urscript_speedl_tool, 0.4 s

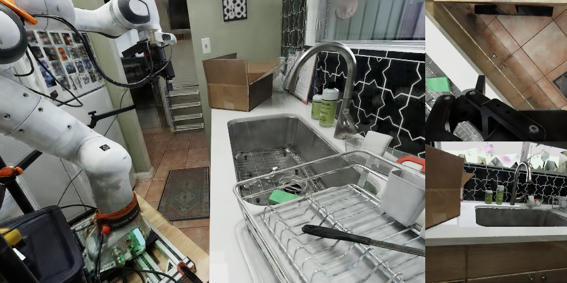R -210 164 816, 7 98 -21, -73 19 65, 87. Camera 683, -5 44 90, 99 11 0

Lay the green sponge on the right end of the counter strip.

speedl(in_tool([-0.189, -0.086, 0.100, -0.23, 0.03, 0.55]), a=5)
rq_move(2)
